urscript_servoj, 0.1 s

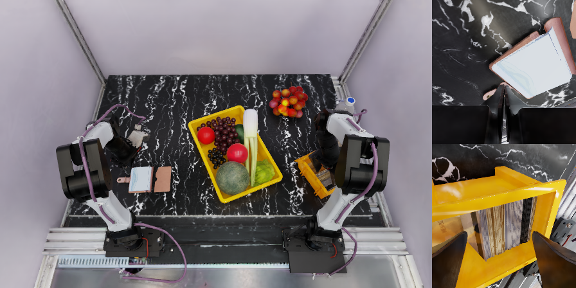R joints -7 103 67 -70 27 57, 221 -383 65, -29 -42 -86, -80 -39 46, 81. L joints 13 100 61 -53 11 47, 254 362 33, 1 -19 -98, -54 -83 15, 0. Camera -172 14 963, 50 1 -86, 0 -100 -1
servoj([-0.1197, 1.7936, 1.1678, -1.2265, 0.4718, 0.9989]) # right
rq_move(20) # right
servoj([0.2289, 1.7440, 1.0649, -0.9326, 0.1856, 0.8119]) # left
rq_move(255) # left

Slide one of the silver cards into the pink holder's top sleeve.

rq_move(48) # right
